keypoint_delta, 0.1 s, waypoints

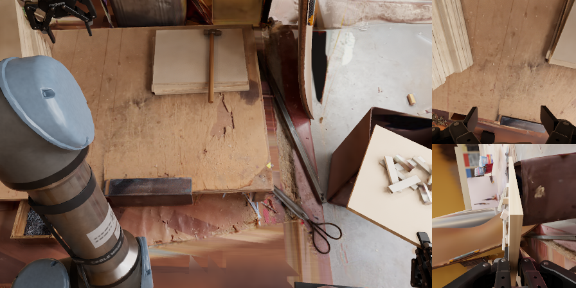R 447 714 153, 3 19 98, -12 98 -18, 12. L -357 616 632, 6 98 -20, 96 0 28, 87. Camera 909, 1 88 47, 100 -1 0

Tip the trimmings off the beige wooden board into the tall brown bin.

R514418516493557489491531487 L501499499499501501498501502
